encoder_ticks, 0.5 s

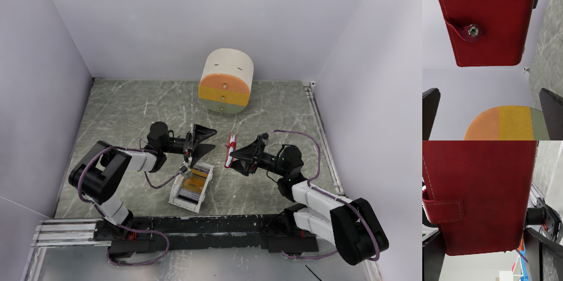R joints 19 61 10 49 -47 90, 193 -81 199, 40 91 -1, -2 0 -100, 73. L joints -30 96 35 61 68 88, 263 -14 199, -14 -99 1, -3 0 -100, 91. Camera -175 35 938, 51 -5 -86, -3 -100 4
2266,2737,2161,2610,1514,3077,73,1704,3140,2441,2744,2822,3054,91

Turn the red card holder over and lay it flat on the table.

2266,2733,2161,2610,1514,3077,51,1710,3146,2455,2713,2839,3087,91
